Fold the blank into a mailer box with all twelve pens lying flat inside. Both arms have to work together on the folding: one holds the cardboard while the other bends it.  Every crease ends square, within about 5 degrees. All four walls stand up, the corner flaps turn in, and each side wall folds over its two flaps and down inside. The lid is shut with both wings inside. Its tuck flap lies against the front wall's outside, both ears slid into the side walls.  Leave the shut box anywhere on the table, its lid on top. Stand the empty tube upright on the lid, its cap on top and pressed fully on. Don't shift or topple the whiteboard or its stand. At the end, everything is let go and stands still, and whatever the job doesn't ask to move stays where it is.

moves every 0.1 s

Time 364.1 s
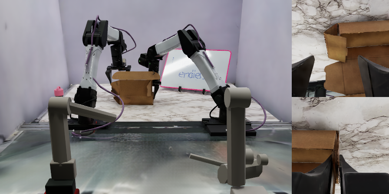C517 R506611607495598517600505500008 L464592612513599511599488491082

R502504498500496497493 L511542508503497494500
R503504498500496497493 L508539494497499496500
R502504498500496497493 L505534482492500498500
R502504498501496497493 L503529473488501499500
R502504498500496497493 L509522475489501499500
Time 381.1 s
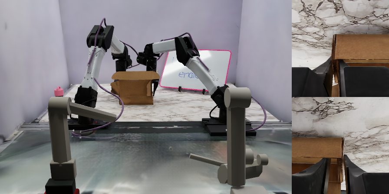C517 R503609613496600509600504498024 L467611608505600503600495493007

R493442485502499508500 L500502499
R487438483505499510500 L500502499
R484432485510500512500 L500502499
R481429484513499513500 L500502499
R483434482512499512500 L500502499
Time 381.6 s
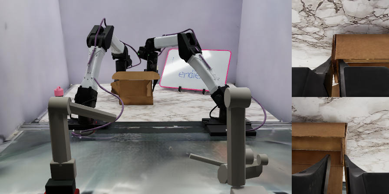C517 R502599609490599509599510497024 L467611608505600503600495493007

R485441483510499510500 L500502499
R491447485507500507500 L499502499
R495449486506501505500 L500502499
R498446484505500505500 L500502499
R498439482505500505500 L500502499
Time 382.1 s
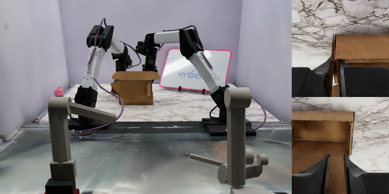C517 R499594605488599511599513498024 L467611608505600503600495493007

R498434480506500506500 L499502499
R499431479506500506500 L499502499
R501434476506500505500 L500502499
R501436476505499505500 L500502499
R502441476505499505500 L500502499
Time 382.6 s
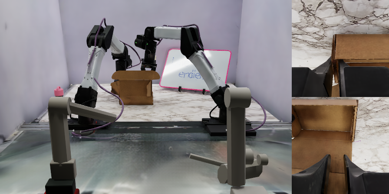C517 R497585601486598512599514498024 L467611608505600503600495493007

R503444477505500504500 L499502499
R504450480505500504500 L500502499
R504453485506500505500 L500502499
R504456488506500505500 L500502499
R505458490506500505500 L499502499
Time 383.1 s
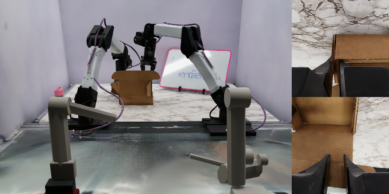C517 R497581598486598511599514498024 L467611608505600503600495493007

R505460491506500504500 L499502499
R504461491506500504500 L500502499
R504463492506499505500 L500502499
R503468495506500504500 L500502499
R503479498504500503500 L499502499
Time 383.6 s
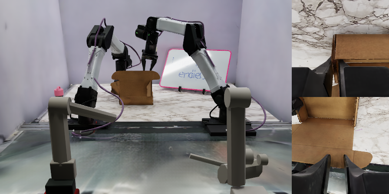C517 R498571595482597515598518499024 L467611608505600503600495493007

R502493501 L500502499
R500505502 L500502499
R500509502 L500502499
R499509503 L499502499
R499508502 L499502499
R499508502 L500502499
R499508502 L500502499
R499508502 L500502499
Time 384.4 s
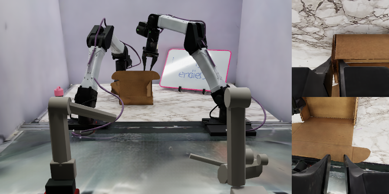C517 R498570595482597516598519499024 L467611608505600503600495493007

R499506502 L499502499
R499503501 L500502499
R500500501 L500502499
L500502499
L499502499
R500495503504501500500 L499502499
R500491505506501500500 L500502499
R499483505513505499476 L500502499
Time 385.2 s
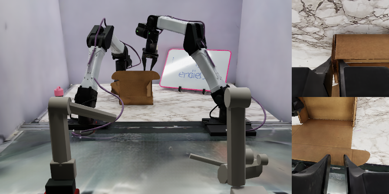C517 R499571596484597518599517498020 L467611608505600503600495493007

R497474504519509499476 L500502499
R494474490524510500484 L499502499
R492473475526508502500 L500502499
R497480470524506495500 L500502499
R498484476522505490500 L500502499
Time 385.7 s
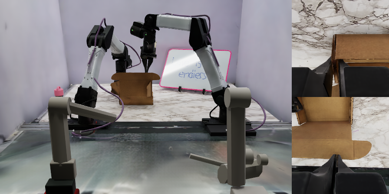C517 R497568586492592538599510497000 L467611608505600503600495493007

R490495497525506493500 L499502499
R487507510526506497500 L499502499
R488515517528505500500 L500502499
R488513519530504503500 L500502499
R489509516527501506500 L500502499
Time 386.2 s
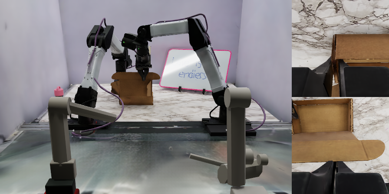C517 R493579584502581559600499497000 L467611608505600503600495493007

R491506513523499507500 L499502499
R493508513516500508500 L500502499
R495511512511500508500 L500502499
R506506502505500504500 L500502499
R519500491502499500500 L499502499
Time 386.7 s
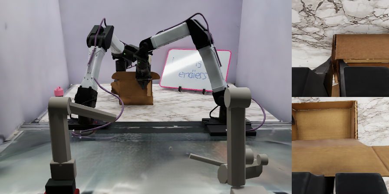C517 R494590585501574567600501498000 L467611608505600503600495493007

R521490490501500499500 L499502499
R521484491 L499502499
R520484493 L500502499
R523490494503499501500 L500502499
R523490497505499501500 L500502499
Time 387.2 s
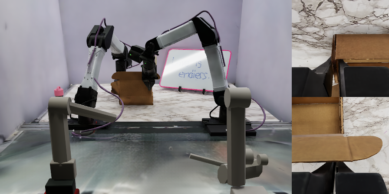C517 R502590581502575566600500498000 L467611608505600503600495493007

R518488502507500502500 L499502499
R516487506508500502500 L499502499
R515486510509500502500 L500502499
R515487512509500501500 L500502499
R514486514509500501500 L500502499
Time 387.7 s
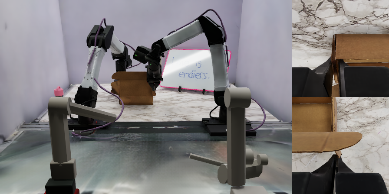C517 R507590581500572569600501499000 L467611608505600503600495493007

R512485516509501501500 L499502499
R510486514508501501500 L499502499
R509486514507501501500 L500502499
R509487513507500500500 L500502499
R509487512506501500500 L500502499
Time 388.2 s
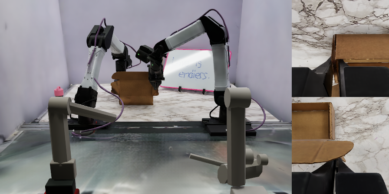C517 R509589584500569572600501499000 L467611608505600503600495493007

R508487512505501500500 L499502499
R507487512505501501500 L499502499
R507487510504501501500 L500502499
R506487508504501501500 L500502499
R505488506504500501500 L500502499
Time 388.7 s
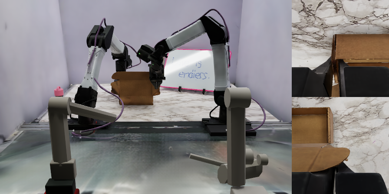C517 R510589586500568573600501499000 L467611608505600503600495493007

R505489505504500501500 L499502499
R505489504504500501500 L499502499
R505489504503501501500 L500502499
R504489504503501500500 L500502499
R503493504 L500502499
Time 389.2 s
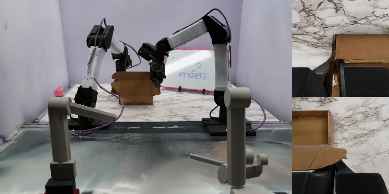C517 R511587586499567574600502499000 L467611608505600503600495493007

R502497503 L499502499
R500498501 L499502499
L500502499
L500502499
L500502499
R506498496493499504500 L500502499
R513497492487498507500 L500502499
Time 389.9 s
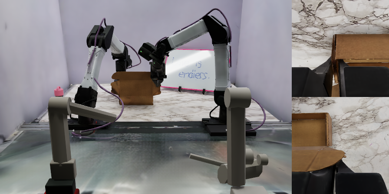C517 R512586587500567575600502498000 L467611608505600503600495493007

R522497492479497510500 L500502499
R527499490473494511500 L499502499
R525507491468491509500 L499502499
R520513491465489507500 L499502499
R509513496464487507540 L500502499
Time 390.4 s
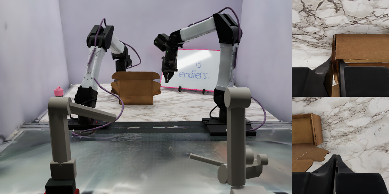C517 R525582592493582556599513494003 L467611608505600503600495493007

R498508502464486508540 L500502499
R488512505464486505534 L500502499
R483517501462487502500 L499502499
R475520501469491497500 L499502499
R470521503476497493500 L499502499
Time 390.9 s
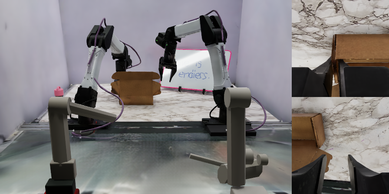C517 R522585604488595527599513497040 L467611608505600503600495493007

R470519504483501490500 L500502499
R466522501488500491500 L500502499
R463526496491499493500 L500502499
R462531492492497494500 L500502499
R471526491493498495500 L500502499
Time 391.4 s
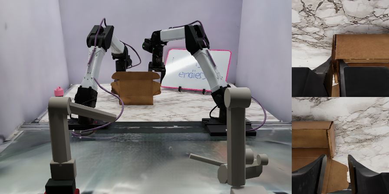C517 R509592610495598520600505498040 L467611608505600503600495493007

R480533491494499497500 L500502499
R490541489495501497500 L499502500
R494542490495501498500 L499502499
R493548491496501499486 L499502499
R490547493497501501486 L500502499
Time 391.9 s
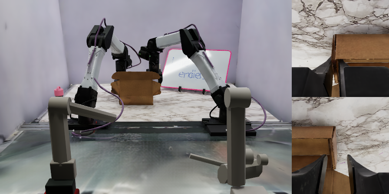C517 R507603609499598518600502498032 L467611608505600503600495493007

R490540493497501501478 L500502499
R490531493497501501487 L500502499
R491528493496500501477 L500502499
R495528492496501499484 L499502499
R497528492496501499491 L499502499
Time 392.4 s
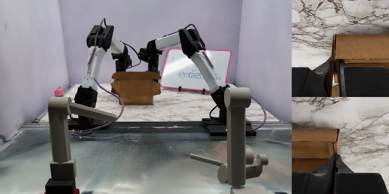C517 R505604609496598520600504499000 L467611608505600503600495493007

R498530492495501499500 L499502499
R498529492495501499500 L500502499
R498529492495501498500 L500502499
R498531492495501498500 L500502499500500501515
R498532492495501498500 L500502499500500501515
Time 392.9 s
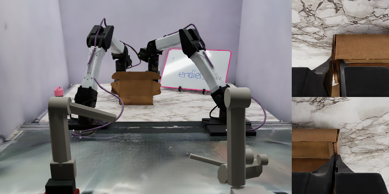C517 R505604609496598520600504499000 L467611608506600503600495493014

R498532492495501498500 L499492499500500501513
R498532492495501498500 L497479500
R498532492495501498500 L497462501
R498532492495501498500 L498448502
R498532492495501498500 L497446502
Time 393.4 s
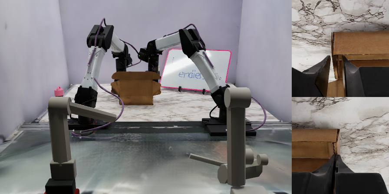C517 R505604609496598520600504499000 L468607609506600503600494492021

R498532492495501498500 L493452500502494498540
R498532492495501498500 L488458497502490493540
R498532492495501498500 L486460497503486489537
R498532492495501498500 L483460500504482487510
R498532492495501498500 L484463499504481487506
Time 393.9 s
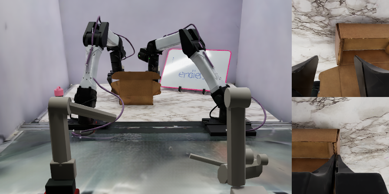C517 R505604609496598520600504499000 L464598610516599505599483504068

R498532492495501498500 L488466498503481486500
R498532492495501498500 L494473497503487490500
R498532492495501498500 L495474500504487490500
R498532492495501498500 L496474501504488491500
R498532492495501498500 L495474502505488490500
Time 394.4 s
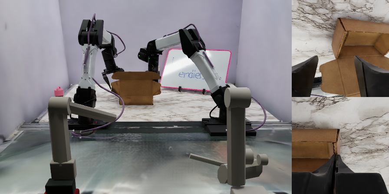C517 R505604609496598520600504499000 L460594609528596508594471519068

R498532492495501498500 L495475503505490493500
R498532492495501498500 L495475503505491494500
R498532492495501498500 L496475503505491494500
R498532492495501498500 L495475502504490493500
R498532492495501498500 L493475502504489493500
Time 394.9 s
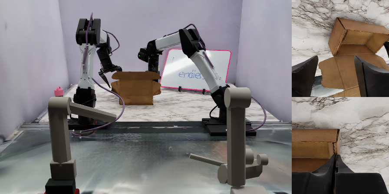C517 R505604609496598520600504499000 L458591610535593512589463528068

R498532492495501498500 L495477502505491495500
R498532492495501498500 L498479501505494497500
R498532492495501498500 L500481501504497498500
R498532492495501498500 L500482501504498499500
R498532492495501498500 L499483502504498500500
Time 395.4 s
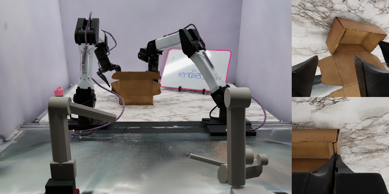C517 R505604609496598520600504499000 L457590610538591514586459531068

R498532492495501498500 L498483502504498500500
R498532492495501498500 L498484502504498500500
R498532492495501498500 L498487501503498500500
R498532492495501498500 L498492501
R498532492495501498500 L499497501
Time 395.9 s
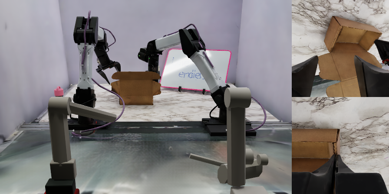C517 R505604609496598520600504499000 L456585610538590519585458531068

R498532492495501498500
R498532492495501498500
R498532492495501498500 L499502500
R498532492495501498500 L499503499
R498532492495501498500 L499503499
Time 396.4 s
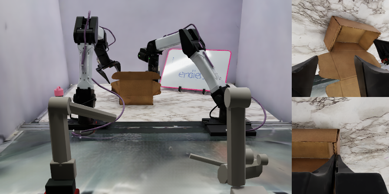C517 R505604609496598520600504499000 L456585610538590519585457532068

R498532492495501498500 L500503500
R498532492495501498500 L500503500
R498532492495501498500 L500503500
R498532492495501498500 L500503500
R500500500500500500500 L500500500
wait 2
R498501499
R498501498
R499501499
R499496499500500500514
R500491500500500500510
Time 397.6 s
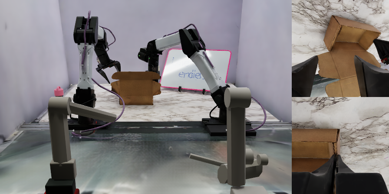C517 R506604610496598520600504499006 L456584610538591518585458532068

R498490497498500499529
R497490493495500499519
R496493489492500498515
R498503486491499497518
R499512483491499497516
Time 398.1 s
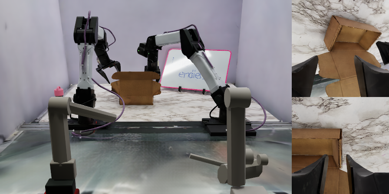C517 R505598612496598522600504499039 L456585610538591518585458532068

R500514482491499497513
R499512484493500498500
R498511484493500499500
R498511485493500499500
R497512485493500499500
R497511485493500499500
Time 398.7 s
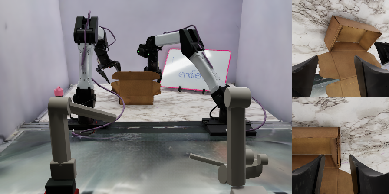C517 R505598611498598520600503499046 L456585610538591518585458532068

R497511486493499499500
R498510488494499499500
R499507492496500500500
R500503497
hold
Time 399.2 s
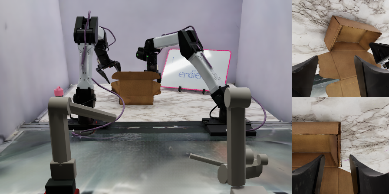C517 R504602607499599514600501499046 L456585610538591518585458532068

R500498501
R500498502
R500498502
R500497503
R500497503
R500497503
R499497503
R499497503
R499503503
